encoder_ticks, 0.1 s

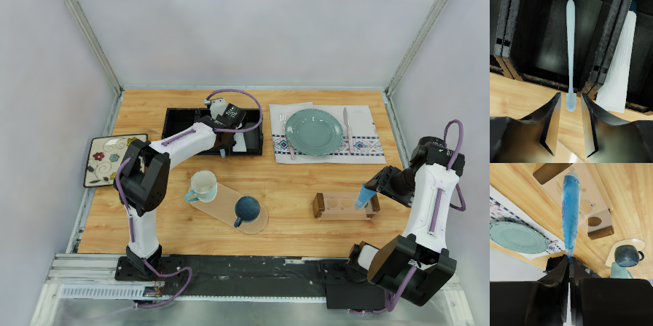R joints -27 67 65 -82 -11 96, 198 -333 190, 17 11 -98, -84 54 -8, 0. L joints -33 111 83 -31 -30 -41, 412 110 94, 63 18 -76, 27 -96 0, 27. Camera -172 10 947, 51 2 -86, 2 -100 -1
1736,2806,2782,1117,1925,3139,0,1667,3309,2988,1692,1708,1582,27

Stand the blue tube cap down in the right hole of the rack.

1742,2841,2806,1108,1938,3156,0,1667,3309,2988,1692,1708,1582,26
